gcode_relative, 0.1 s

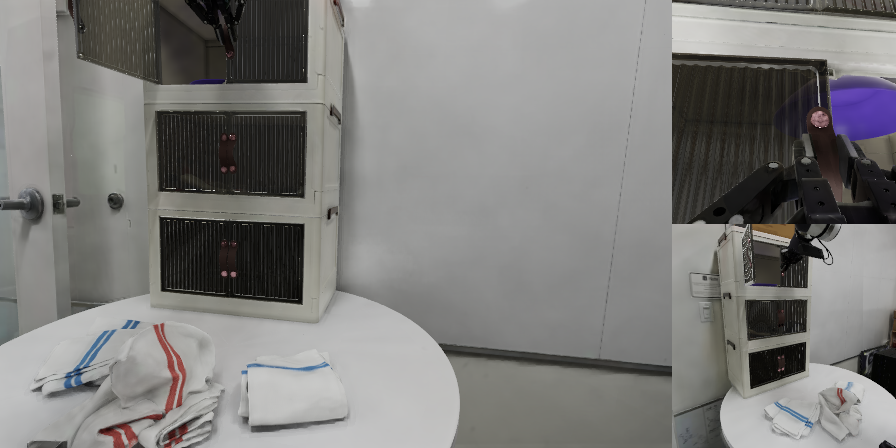R 790 29 672, 76 6 -65, -8 100 0, 21. Camera 47 -354 347, 98 16 -12, 16 -99 3

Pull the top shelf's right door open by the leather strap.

G91 G1 X-8.5 Y-3.3 Z-0.2 A0.0 B0.0 C1.4 S0.0
